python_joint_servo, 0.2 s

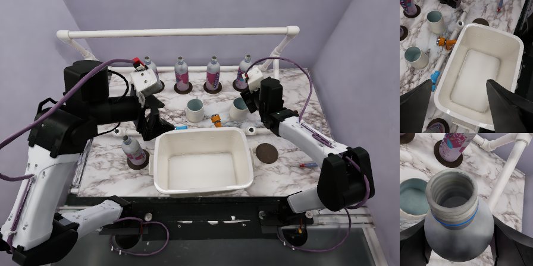R joints 17 85 56 4 16 -26, 436 -230 190, 91 1 -41, 22 -84 49, 64. L joints -26 65 96 -58 38 17, 200 108 404, 37 -85 -38, -92 -40 0, 74. Camera -112 25 855, 49 -1 -87, -2 -100 0
right.servo_j([0.292, 1.476, 0.986, 0.069, 0.272, -0.453])
right.gripper.move(0.064)
left.servo_j([-0.459, 1.141, 1.672, -1.015, 0.656, 0.305])
left.gripper.move(0.074)

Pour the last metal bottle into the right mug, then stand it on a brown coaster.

right.servo_j([0.115, 1.211, 0.795, 0.157, -0.266, -0.301])
right.gripper.move(0.057)
